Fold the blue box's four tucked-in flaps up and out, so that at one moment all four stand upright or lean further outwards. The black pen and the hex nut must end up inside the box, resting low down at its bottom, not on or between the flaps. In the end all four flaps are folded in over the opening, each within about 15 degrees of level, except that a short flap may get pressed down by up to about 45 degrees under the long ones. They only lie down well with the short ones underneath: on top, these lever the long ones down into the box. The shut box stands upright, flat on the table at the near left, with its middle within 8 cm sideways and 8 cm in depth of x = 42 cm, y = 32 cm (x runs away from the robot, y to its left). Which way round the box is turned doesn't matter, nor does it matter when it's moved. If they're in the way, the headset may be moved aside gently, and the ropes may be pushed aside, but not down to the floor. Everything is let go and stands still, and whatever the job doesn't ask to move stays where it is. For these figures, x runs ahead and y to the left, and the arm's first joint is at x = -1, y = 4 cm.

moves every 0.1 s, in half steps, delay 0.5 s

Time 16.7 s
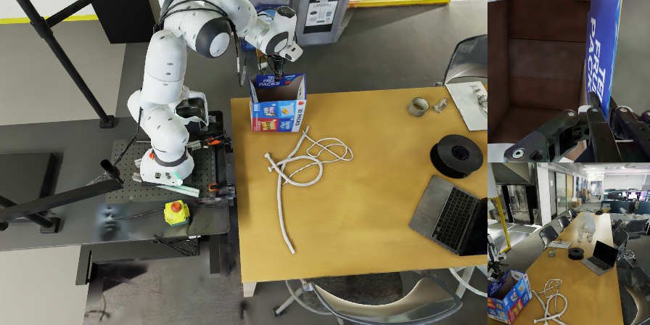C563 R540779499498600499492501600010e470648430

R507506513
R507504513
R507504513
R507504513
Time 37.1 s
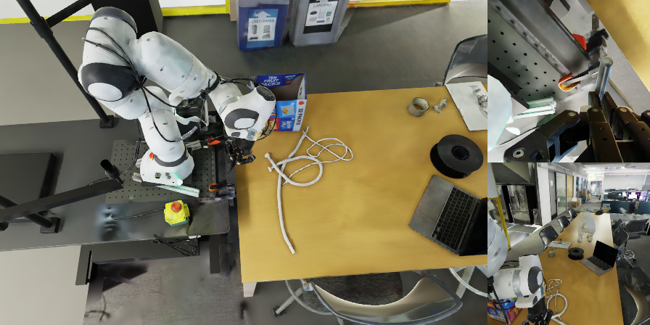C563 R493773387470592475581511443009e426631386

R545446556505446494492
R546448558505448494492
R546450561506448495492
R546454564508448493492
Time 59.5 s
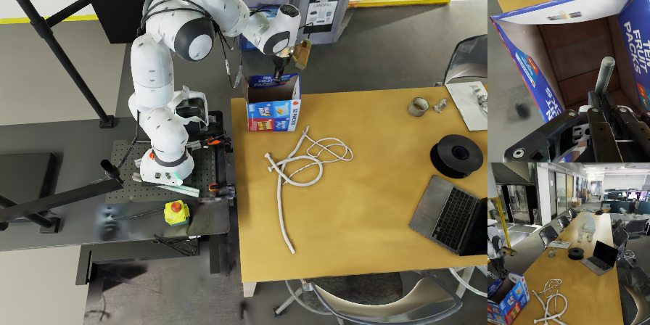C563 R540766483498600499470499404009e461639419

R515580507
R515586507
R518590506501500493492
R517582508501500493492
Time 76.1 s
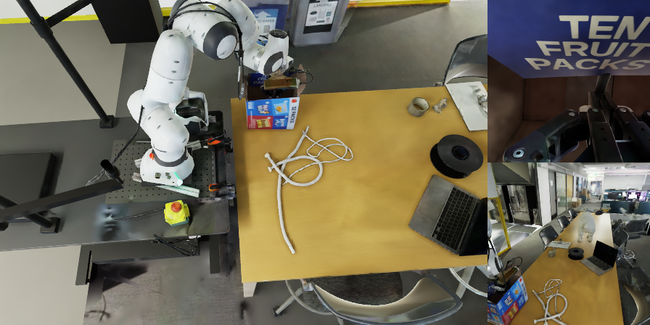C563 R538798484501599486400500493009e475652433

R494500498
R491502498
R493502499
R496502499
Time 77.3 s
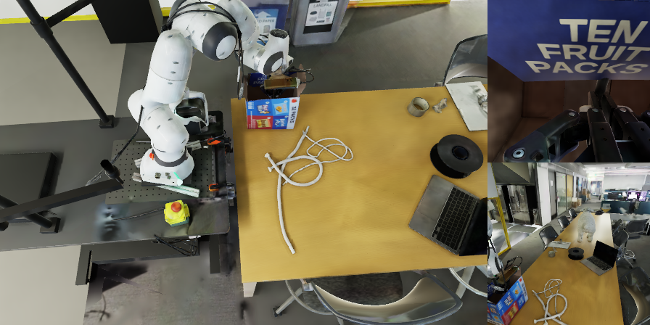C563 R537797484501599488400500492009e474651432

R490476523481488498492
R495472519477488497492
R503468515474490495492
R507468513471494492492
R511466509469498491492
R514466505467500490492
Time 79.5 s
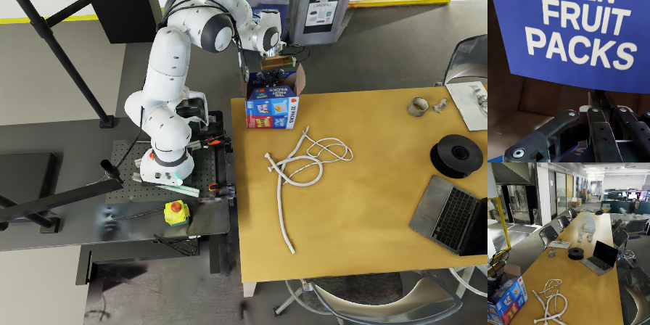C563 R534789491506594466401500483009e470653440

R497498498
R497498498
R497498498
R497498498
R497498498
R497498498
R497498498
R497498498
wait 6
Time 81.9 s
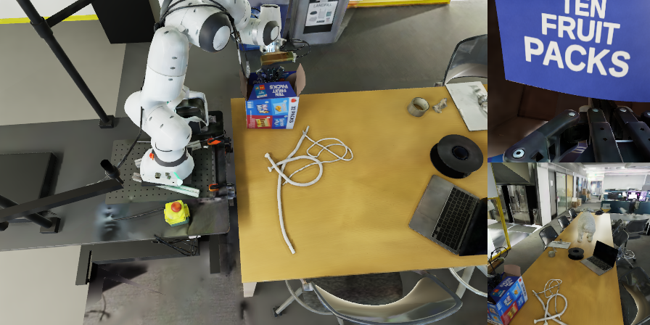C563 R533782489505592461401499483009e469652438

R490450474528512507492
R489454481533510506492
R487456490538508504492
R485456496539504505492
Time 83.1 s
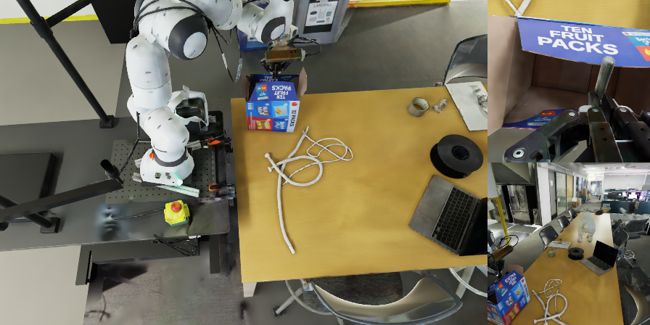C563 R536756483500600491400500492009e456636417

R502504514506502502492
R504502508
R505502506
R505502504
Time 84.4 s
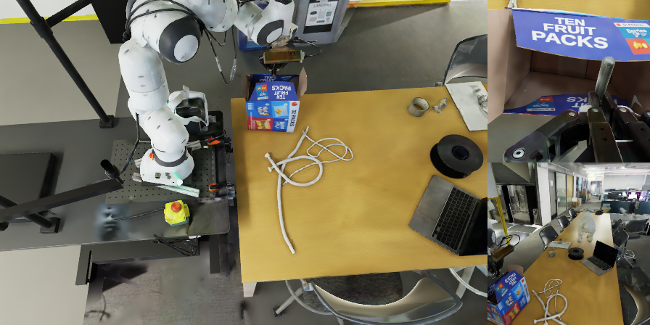C563 R534753484500600500400500493009e453634413

hold
R496488499500514500492
R494476501500530500492
R492474501500544500492
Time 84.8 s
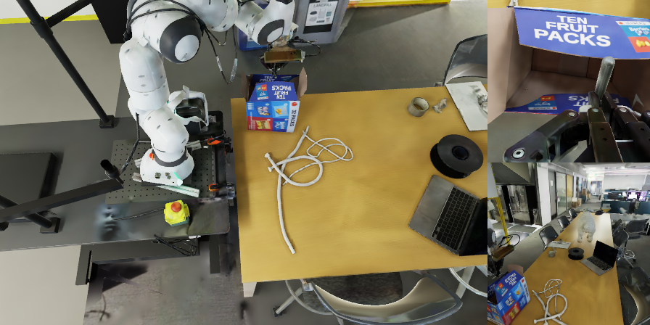C563 R535753484500600500400500493009e453635414

R487476500499550502492
R480486500499554502492
R476494499498558503492
R473502499496556502492
R474508498496550502492
R474512495497544500492
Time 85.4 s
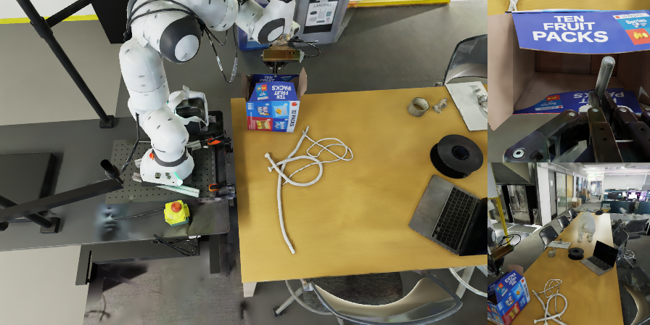C563 R536751485500600501400500509009e453635414

R475516493497540500492
R475520493497540500492
R478520496498540499492
R482516496498530499492
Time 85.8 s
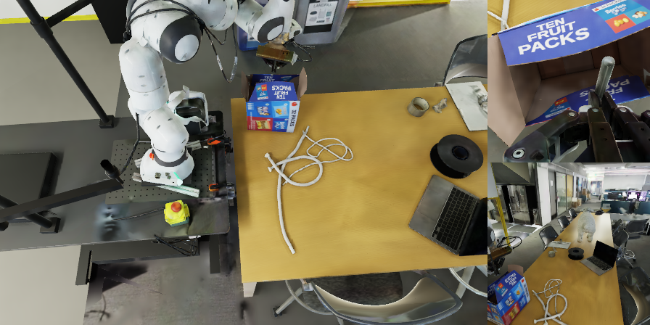C563 R535751486500600501405500532009e453635414

R487512497500558497492
R491508498500588497492
R491506498500612497492
R491504498498622496492
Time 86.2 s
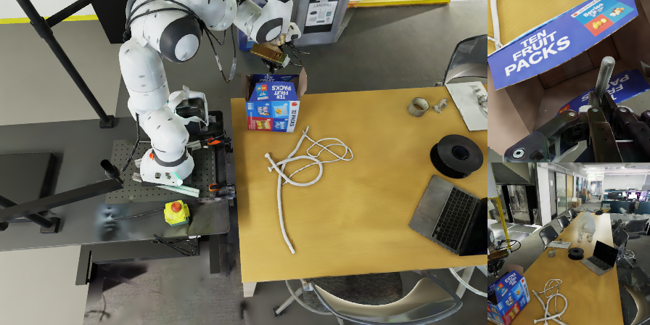C563 R532753486499600500413499550009e453635414

R492504497498626496492
R494504495497628498492
R495504494497630498492
R495504491497630498492
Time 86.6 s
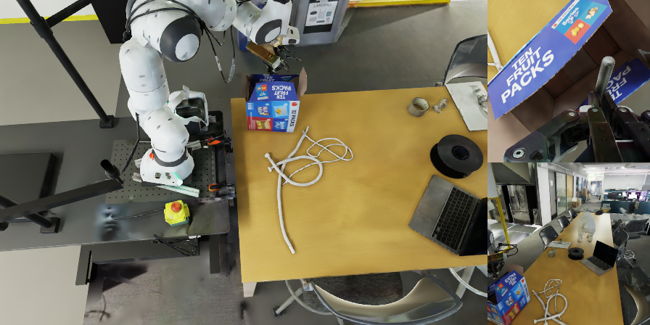C563 R532754486498600500433499574009e453635414

R495504491497630498492
R495504491497630498492
R495504491497630498492
R493504489497630498492
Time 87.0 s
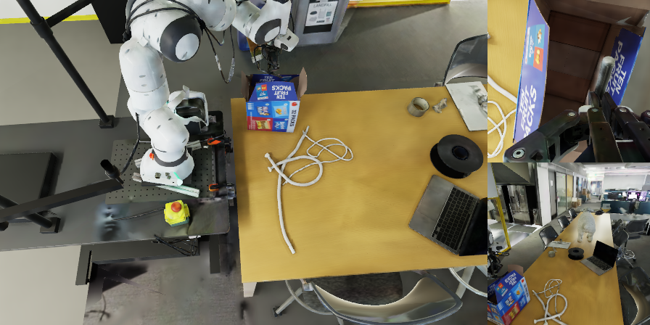C563 R531754487498600501490499600009e453635414

R493504489496630499492
R493504489496630499492
R493504489496630499492
R491504488496630499492
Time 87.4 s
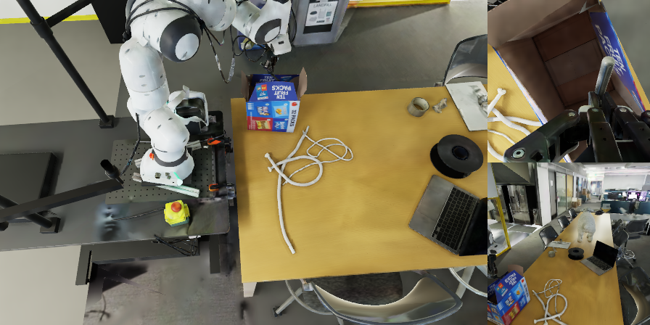C563 R531754487498600501554500584009e452635414

R491504488496630499492
R491504488496630499492
R490504490496592499492
R490504490496554499492
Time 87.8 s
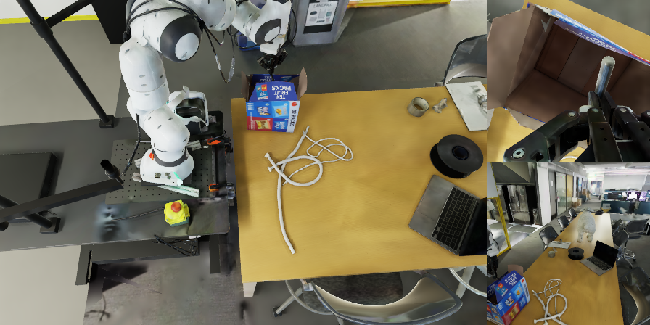C563 R532754487499600502594500533009e452635414

R490504490497528500492
R491504488497516500492
R491504488497510500492
R490504490
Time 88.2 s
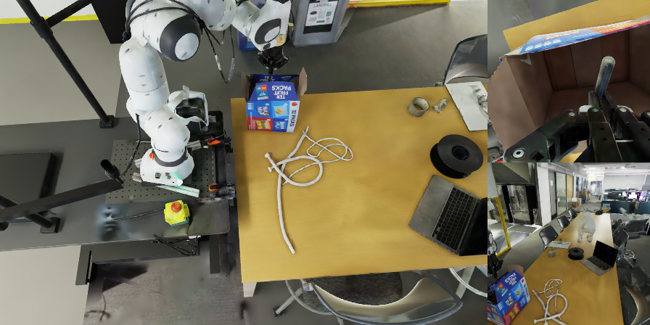C563 R532754487500600502596501470009e452635414

R491502493
R495498494
R498496496
R501494496
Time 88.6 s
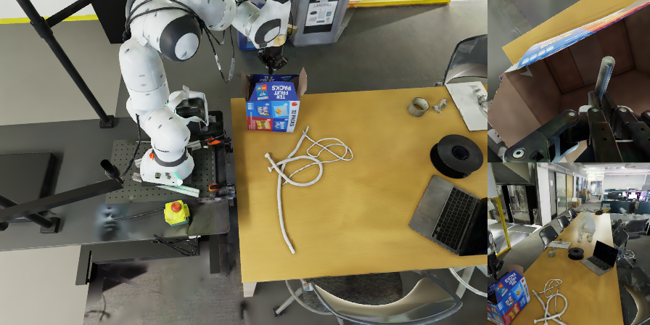C563 R532754487500600501589501455009e452635414

R501494496
R501494496
R498496496
R498498496
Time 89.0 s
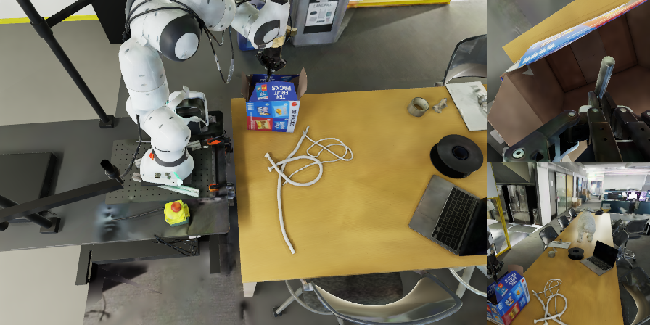C563 R531755486499600501588501453009e452635414

hold
hold
hold
hold
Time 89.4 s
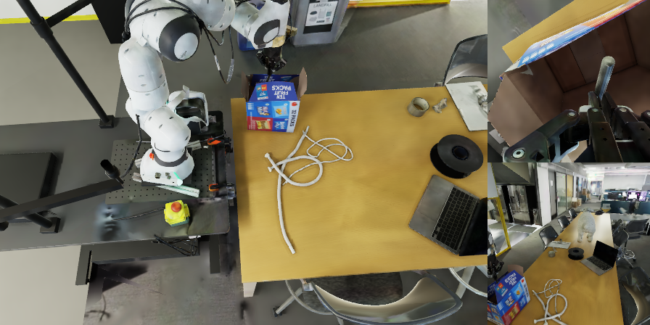C563 R531755486500600501588501453009e452634414

hold
R499530502496500502492
R497560500492500504492
R499570502492500504492
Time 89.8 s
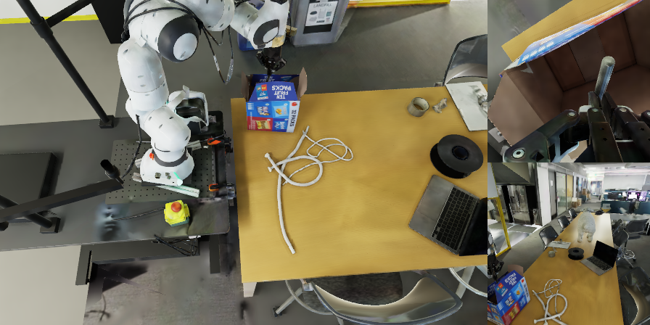C563 R530754485500600500589500454009e452634414

R499588507491500505492
R503598512490500503492
R508588516493502502492
R511592519
R512596520
R515576519e529532558
R514582518e524534560
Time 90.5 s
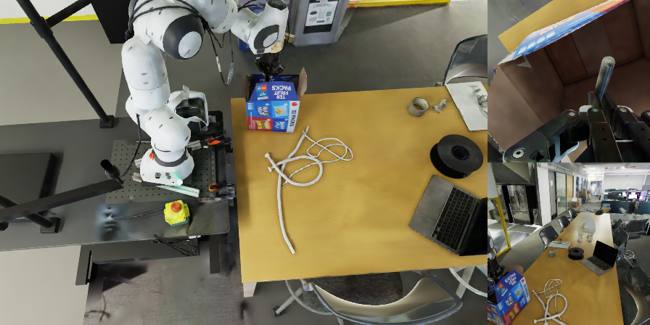C563 R528763483497600495589501454009e454636417

R509588517505502496492
R508572519507502498492
R507580513508502499492
R508586509510504497492
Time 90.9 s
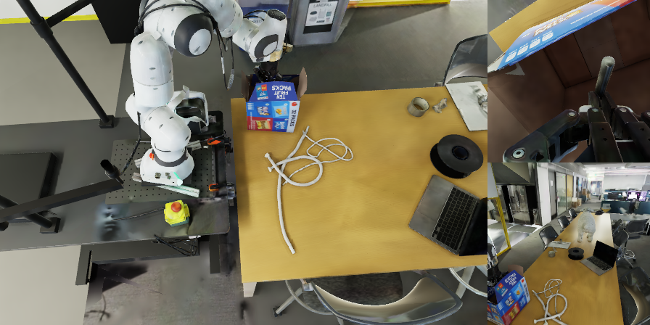C563 R527775482495600492589501454009e459639423

R507588511511504496492e519540558
R505590509511504496492e516544561
R506584512511502496492
R509578515508498496492
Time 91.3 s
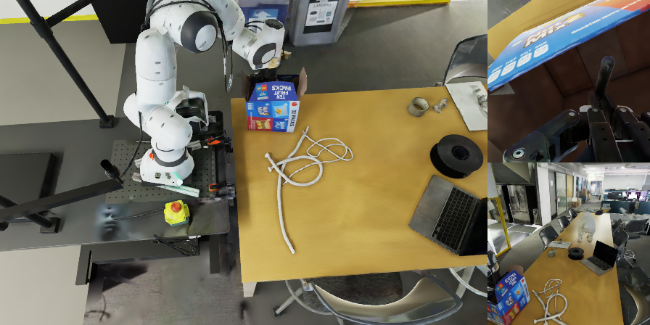C563 R528785483497600491588499453009e462643429

R515560519508484496492
R523546526510472497492
R524532531512462497492e521528522
R526524535514456498492e525524514
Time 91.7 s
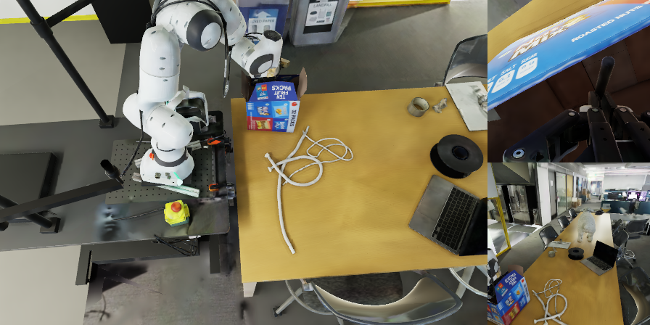C563 R527796483497600495587500451009e464647435

R524520531517452498492
R521520532518452496492
R515518529525456497492
R508518526530462498492
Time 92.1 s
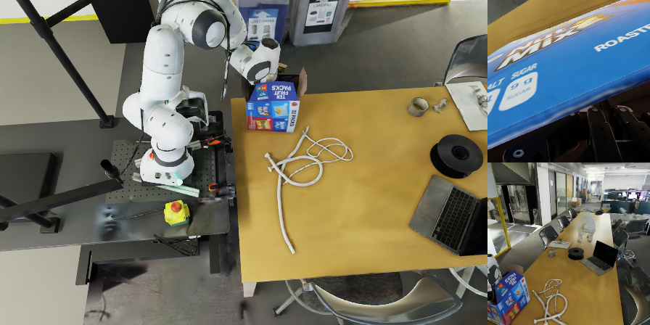C563 R527803484499600496591499459009e466651439

R501516521540470498492
R498514519545476497492
R501512511535486497492
R505510504522494497492
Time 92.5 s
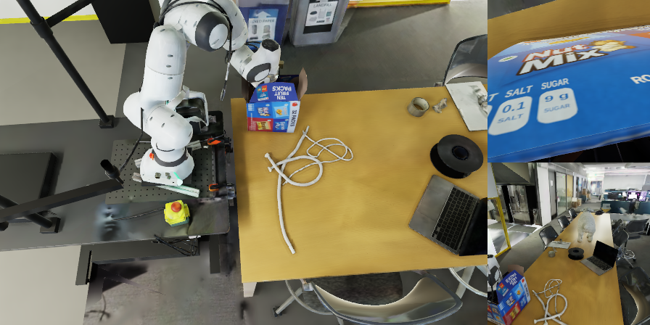C563 R529804487501600503598500482009e469652438

R503506500497506498492
R496502499478516498492
R492500504480516500492
R492494514487510500492
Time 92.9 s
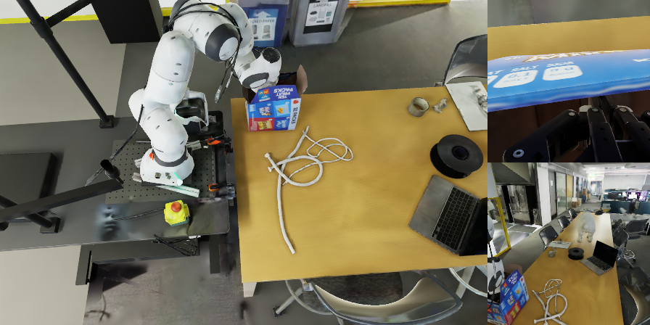C563 R529805491499598521600501499009e476652432

R498494509494506501492
R507496498496504502492
R511500493
R508500496
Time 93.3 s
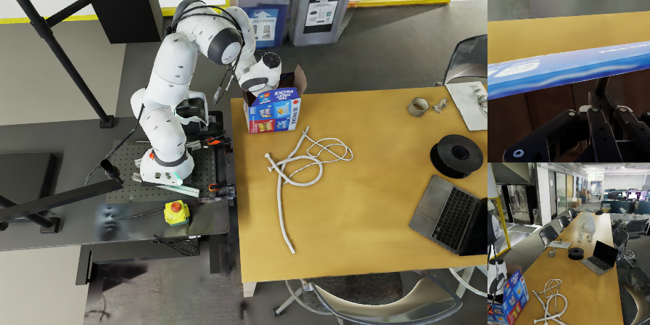C563 R529806489501598518600500496009e477652431

R504500501
R501500506
R499500504
hold
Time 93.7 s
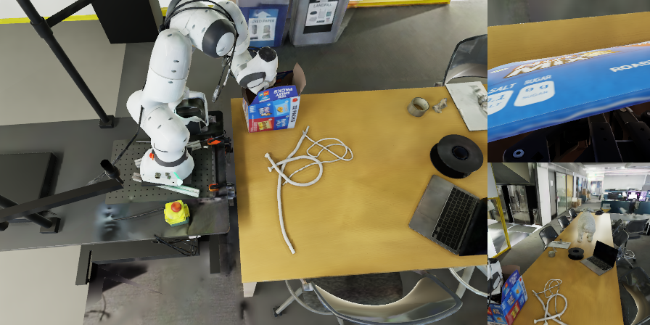C563 R528805490502599516600499495009e473652435

hold
hold
hold
R494500498500494500492
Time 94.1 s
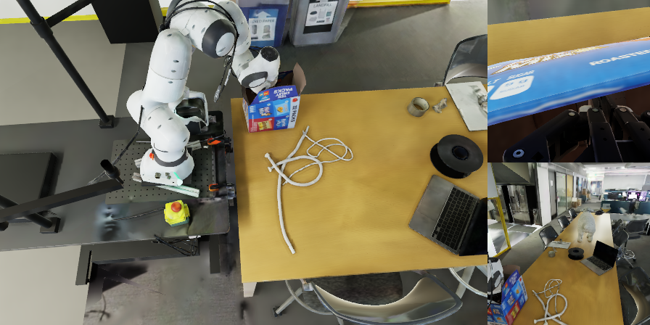C563 R529805490501599515600500494009e473652435

R488500499499486502492
R484498498497480500492
R481494498497476500492
R482492506500480500492
R483492509503484500492
R485492509503488500492
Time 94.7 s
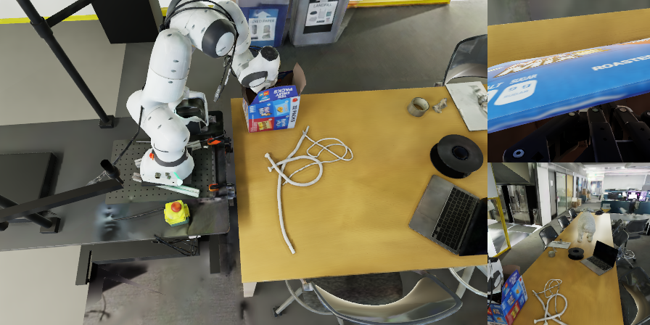C563 R528805490501599515600500495009e473652435

R488492506503490500492
R492486504504492501492
R492478504507492501492
R492472504507492501492
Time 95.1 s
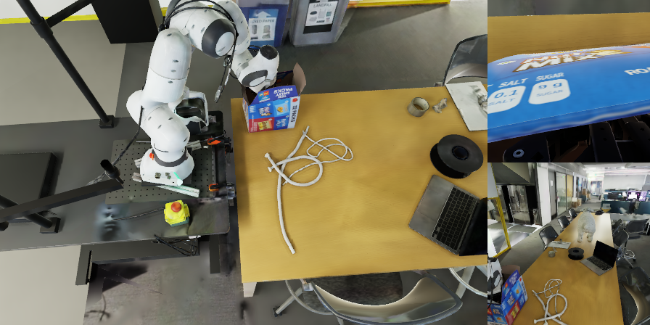C563 R526805490500599513600500503009e473652435

R493466502509494502492
R493466499509494502492
R491464498509494502492
R488474496508496503492
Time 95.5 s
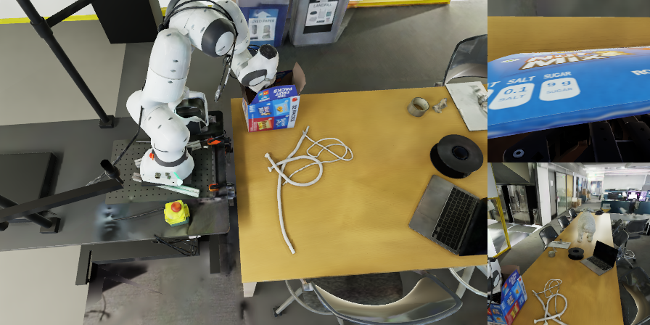C563 R526804491499599514600500505009e472651435

R486480495506496502492
R487486497506498502492
R487490497506498502492
R487490490503500502492
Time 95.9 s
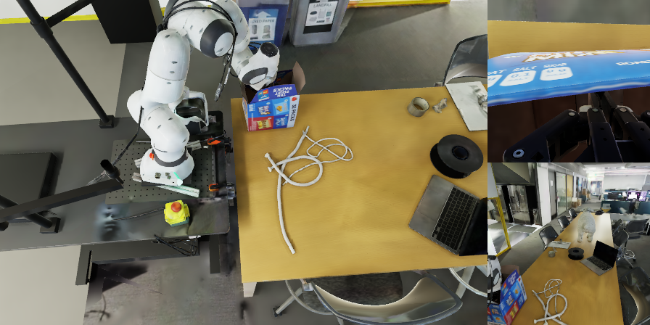C563 R527801492499599516600499507009e472650433

R489488481500502500492
R492488474497504500492
R495490471493506499492
R497490468490506500492
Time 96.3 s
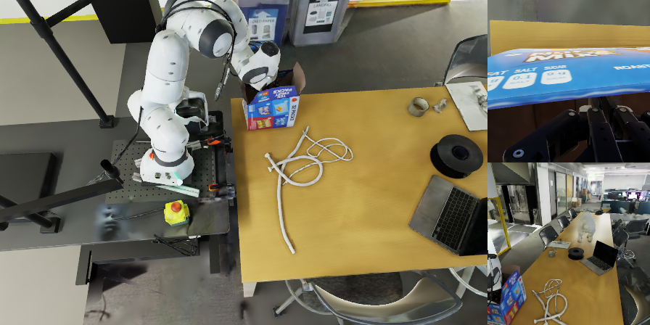C563 R527799492499599516600500508009e471649431

R497492468488506499492
R496492469488506499492
R496492466490508497492
R497494475491506498492
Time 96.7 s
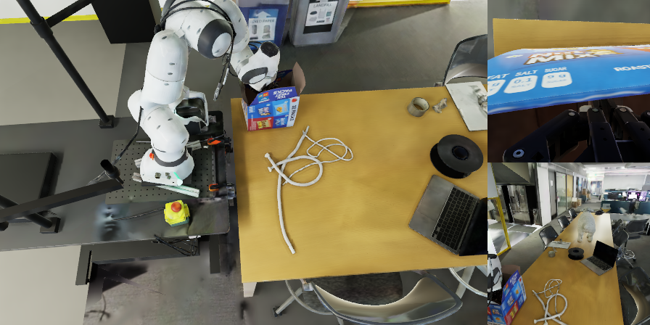C563 R526799490499599516600500507009e471648431

R496494482496504499492
R494504498
R492514507
R491514518501498498492
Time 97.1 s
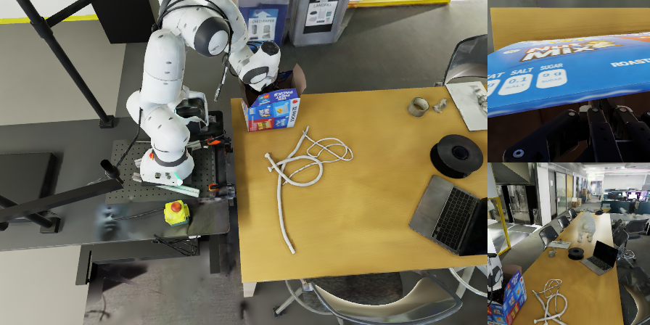C563 R526798486499599511600501504009e469647431

R492514527504496498492
R496504522
R503494512
R508490499500502497492
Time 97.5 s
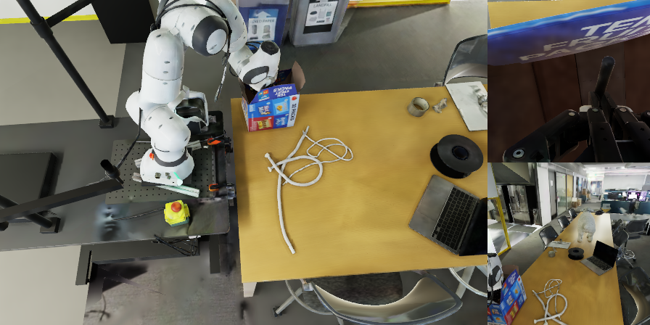C563 R526798485499600509600501502009e468647431

R510484487497504498492
R510482480494504498492
R507482478494504498492
R504484478494502498492
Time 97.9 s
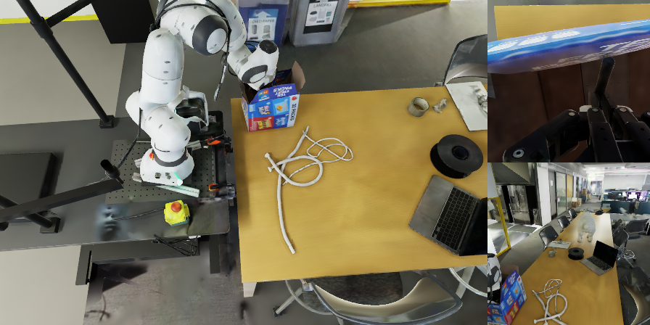C563 R524798487498600510600501503009e467647431

R503484477494500498492
R504482472494498498492
R500484477
R498488483
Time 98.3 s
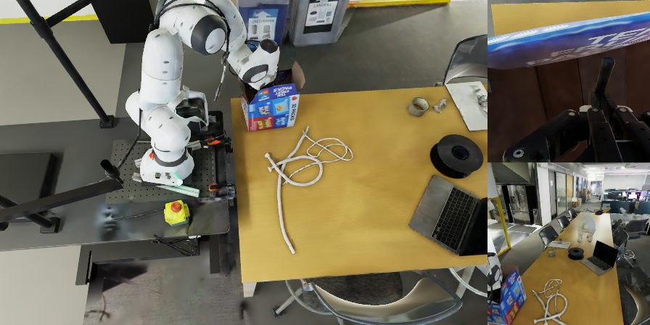C563 R526796485499600508600501502009e467646431

R496492489
R495496494
R495498494
R496498495
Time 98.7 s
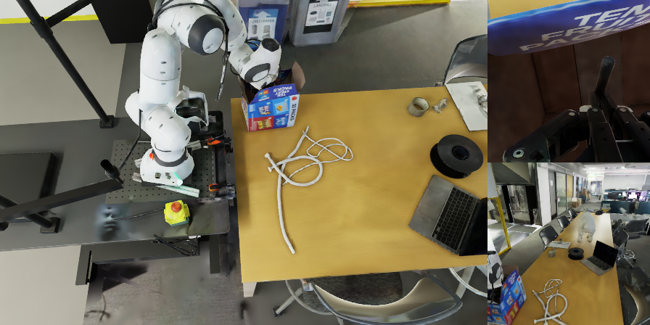C563 R527795482499600506600501502009e466645430

R498498499
R500498500
hold
hold
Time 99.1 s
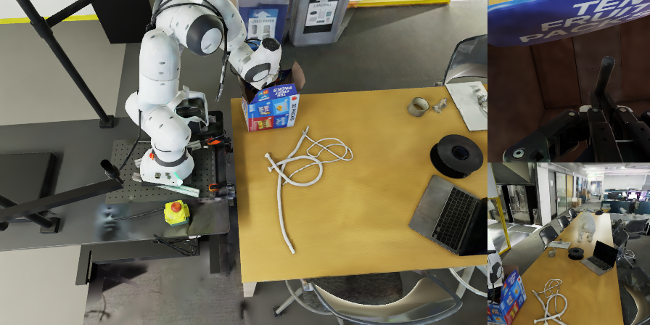C563 R527794481499600506600501502009e465644429

hold
hold
R497516508497502500492
R492532517493504499492
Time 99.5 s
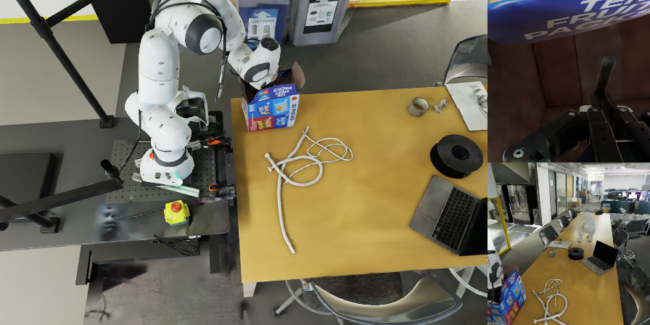C563 R526794481499600505600500502009e465644429

R491550521496502499492
R492566524
R502558520
R514552531506490499492
R518544542513482500492
R518536545516480499492
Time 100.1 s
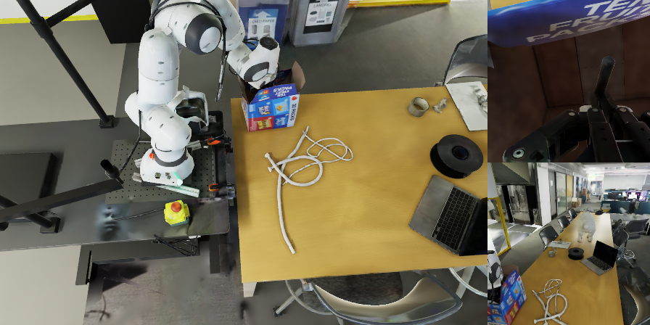C563 R525794481500600504600500501009e464644429

R518532542519480502492
R518528539520482503492
R518524539523482503492
R517522536520486503492
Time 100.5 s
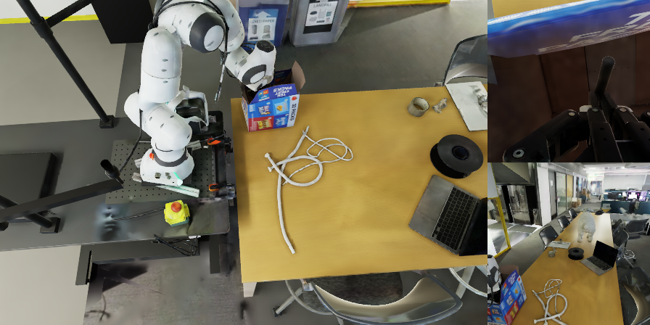C563 R523800483500600502600500503009e466647433

R515522537528488504492
R512522537533488506492
R513522535538490507492
R514520524529494505492
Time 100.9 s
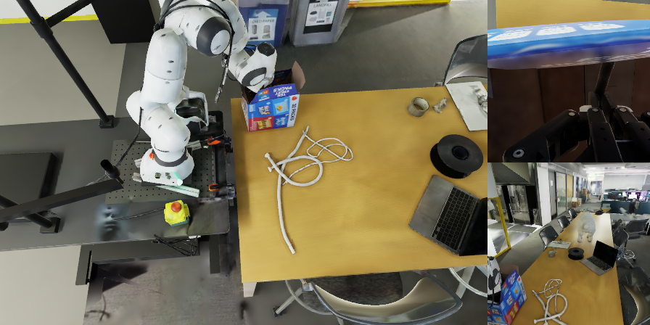C563 R524803486499600509599500513009e470649432

R515518517520498503492
R509514517512500501492
R506510522509500502492
R504508524507500501492
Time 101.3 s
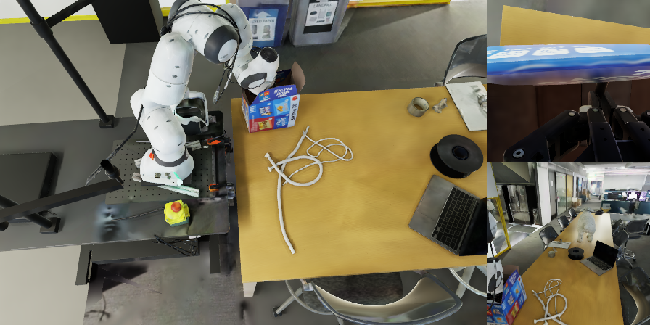C563 R524803490495598520598500520009e476651428

R506508522507500501492
R508510519507500501492
R509508512
R508506506
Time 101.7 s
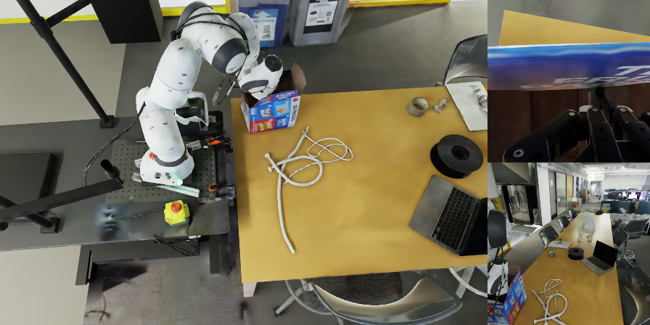C563 R525805490493596527597501522009e482652423

R506504502
hold
hold
hold
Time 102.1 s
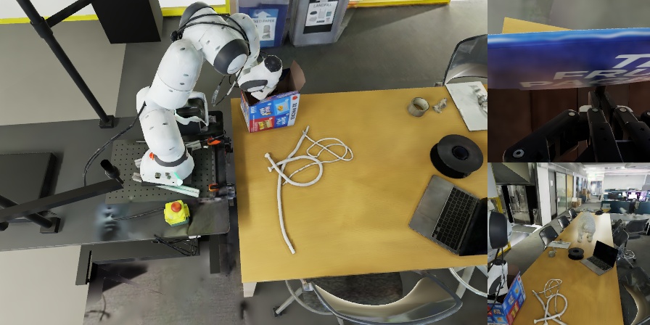C563 R525805492493595529597500523009e483653423

hold
hold
hold
hold
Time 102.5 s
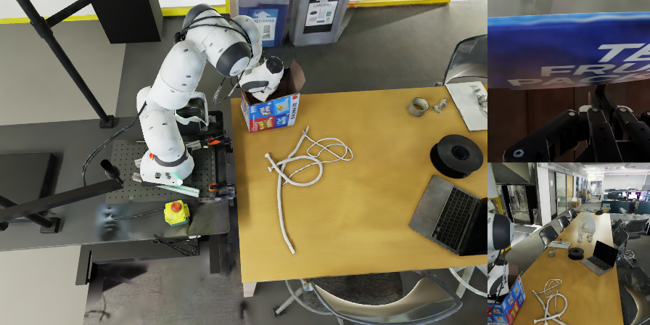C563 R526806493493595531597500522009e484655423

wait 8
R498490496490504497492
R498480496482506496492
R498472496482510496492
R494466498484514498492
R493464492487516500492
R494466485489516501492
R494468482490516503492
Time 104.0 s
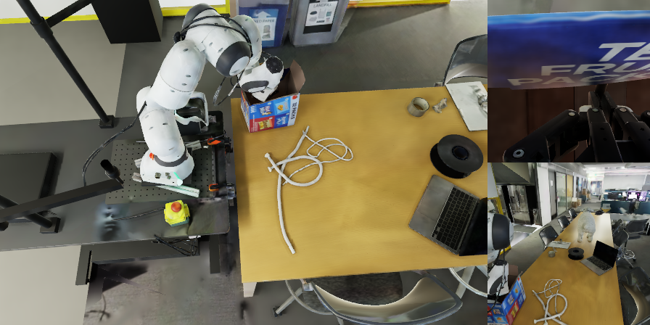C563 R526806493493595529598500522009e483654424

R492468481490516503492
R494476482492512504492
R492482484492508504492
R495488484493504502492
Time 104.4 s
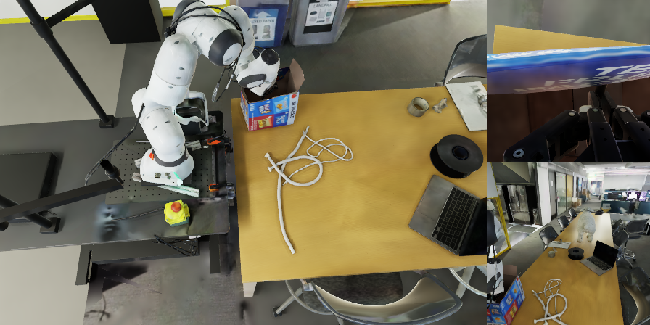C563 R525803495498597525599498516009e477652429

R497492485493504502492
R492492481490518503492
R489490479488532503492
R486488479488540503492
